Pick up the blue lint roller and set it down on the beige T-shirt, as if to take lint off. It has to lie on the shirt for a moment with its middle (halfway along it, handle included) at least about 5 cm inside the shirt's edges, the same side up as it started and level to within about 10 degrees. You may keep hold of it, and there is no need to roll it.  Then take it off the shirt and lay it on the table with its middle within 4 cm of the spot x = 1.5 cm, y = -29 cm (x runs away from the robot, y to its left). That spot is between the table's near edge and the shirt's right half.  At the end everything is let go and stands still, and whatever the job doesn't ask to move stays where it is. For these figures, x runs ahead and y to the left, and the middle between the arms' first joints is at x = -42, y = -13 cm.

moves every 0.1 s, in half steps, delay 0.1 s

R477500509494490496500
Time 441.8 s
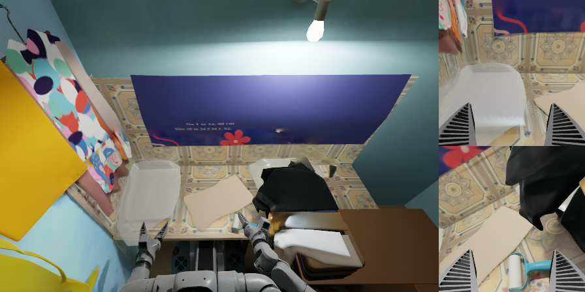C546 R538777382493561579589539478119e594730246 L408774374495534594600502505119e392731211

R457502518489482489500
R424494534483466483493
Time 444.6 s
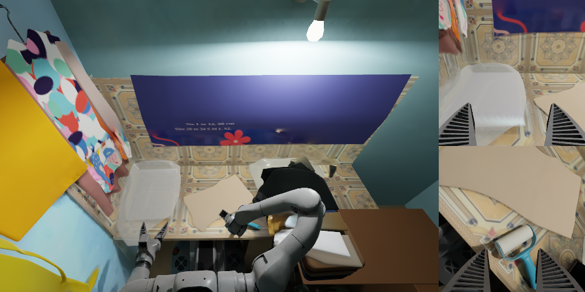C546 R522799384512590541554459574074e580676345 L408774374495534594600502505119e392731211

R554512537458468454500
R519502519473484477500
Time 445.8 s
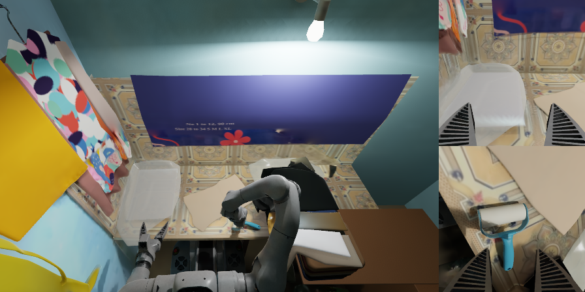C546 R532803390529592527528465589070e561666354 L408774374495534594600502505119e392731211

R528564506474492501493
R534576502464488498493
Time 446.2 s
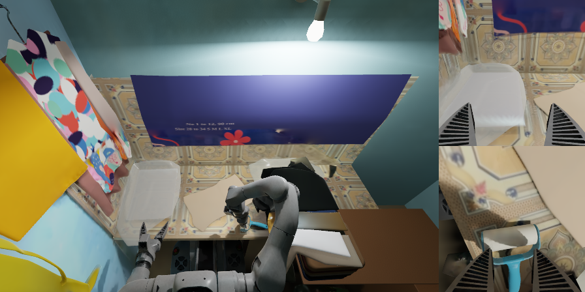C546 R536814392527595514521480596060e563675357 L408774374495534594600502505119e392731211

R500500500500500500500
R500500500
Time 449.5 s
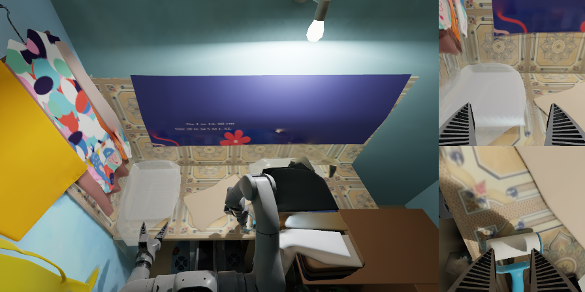C546 R537814393528595512521482596055e539657355 L408774374495534594600502505119e392731211

R542482498498498466500e453528517
R552492499496496458500e442560531
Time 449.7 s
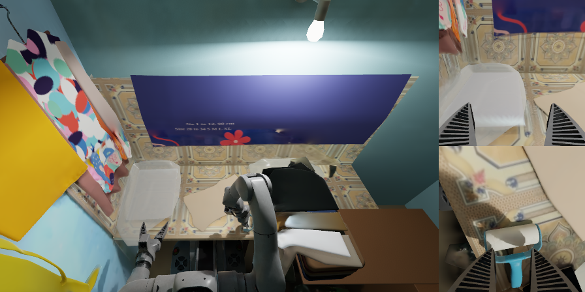C546 R540811392536592512519480596055e535658356 L408774374495534594600502505119e392731211

R557514491496496460500
R553526491496496464500
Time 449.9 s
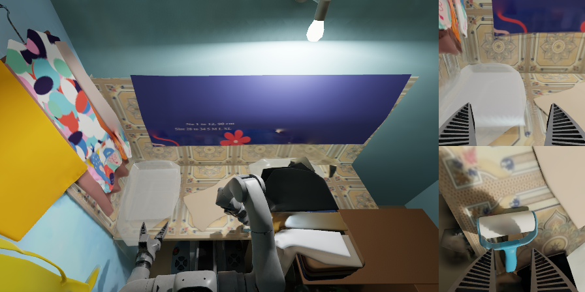C546 R546811393549586511516478596055e530663359 L408774374495534594600502505119e392731211

R544534494497498480500e502574530
R544540498498498492500e545562526
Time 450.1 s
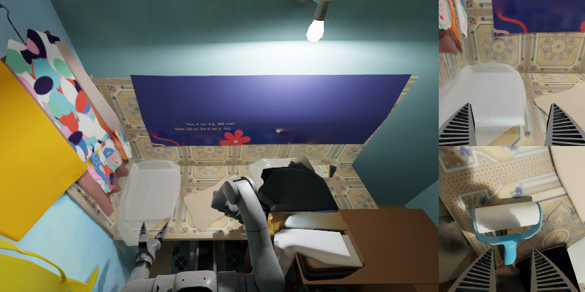C546 R549812392557582511513478597055e525668360 L408774374495534594600502505119e392731211

R532542496
R520536497
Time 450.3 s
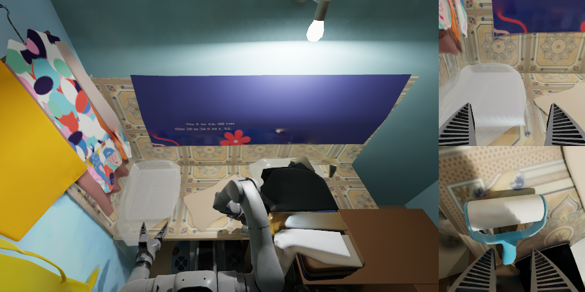C546 R555817392559580511512478597055e530675363 L408774374495534594600502505119e392731211

R516526505500498500493
R510522507500498500493e530534510
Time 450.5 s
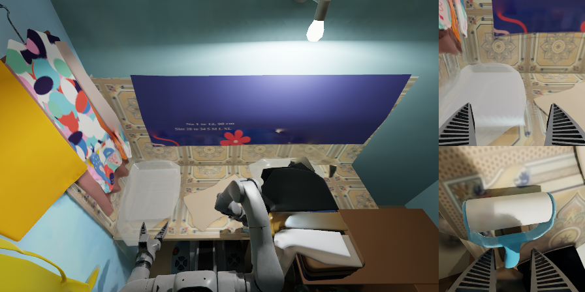C546 R557819392559580510513478597053e532678364 L408774374495534594600502505119e392731211

R506514504500498500486e526528507
R502508498498500500486
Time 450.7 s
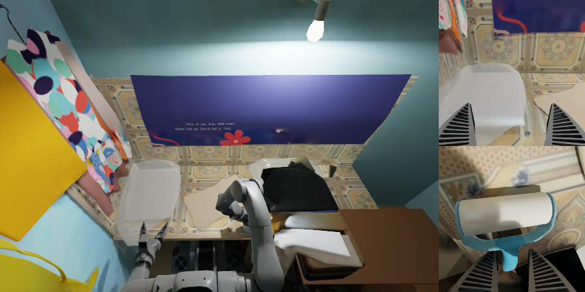C546 R558821393559580511512478597044e534680365 L408774374495534594600502505119e392731211

R500502502500498498486
R498502500500498498486
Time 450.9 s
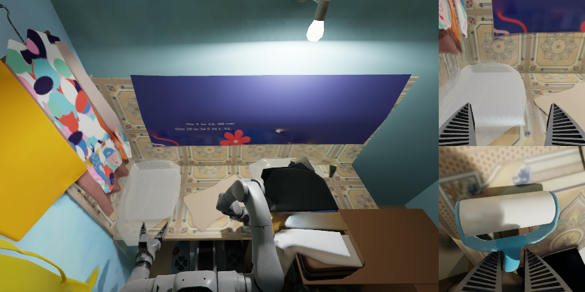C546 R558821393559580510513478597031e535681365 L408774374495534594600502505119e392731211

R498502500500498500486
R496504498500498500486
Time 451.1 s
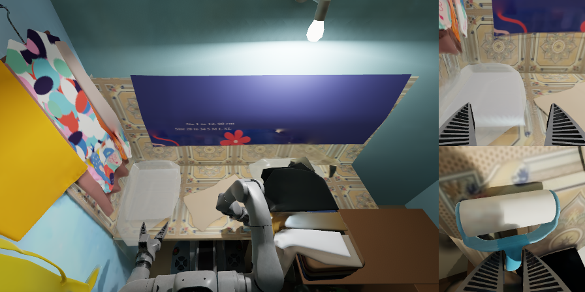C546 R558821393560580511512478597028e535681365 L408774374495534594600502505119e392731211

R496502498500498500493
R496502498500500500493
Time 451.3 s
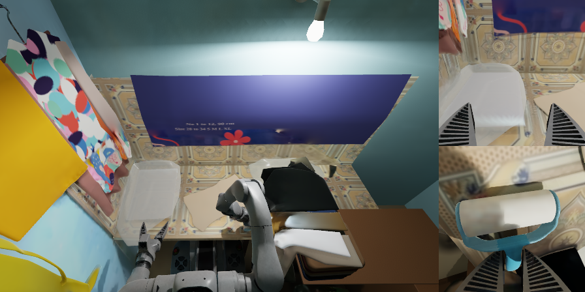C546 R558821393560580511512478597028e535681365 L408774374495534594600502505119e392731211

R496502498498500500493
R498502498
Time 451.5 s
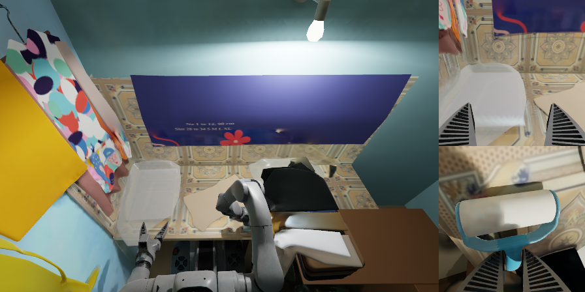C546 R558821393560580511512478597028e535681365 L408774374495534594600502505119e392731211

hold
hold
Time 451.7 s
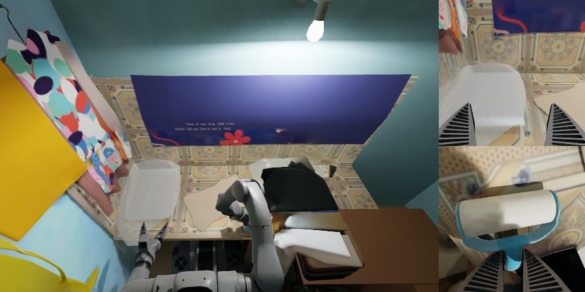C546 R558821393560579511512478597028e535681365 L408774374495534594600502505119e392731211

hold
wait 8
R484488501
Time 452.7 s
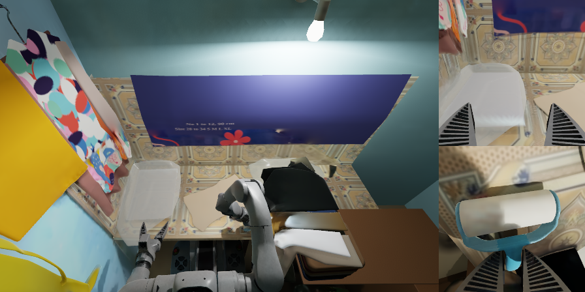C546 R558821393560579511512478597028e534681365 L408774374495534594600502505119e392731211

R470474504
R446454533502496500490
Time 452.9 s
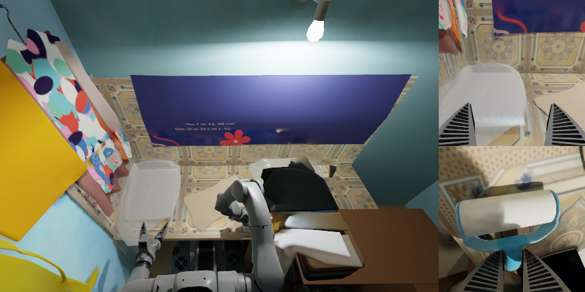C546 R556821392559580510512479597028e533681365 L408774374495534594600502505119e392731211

R431442556502492500490
R421448588504476498490
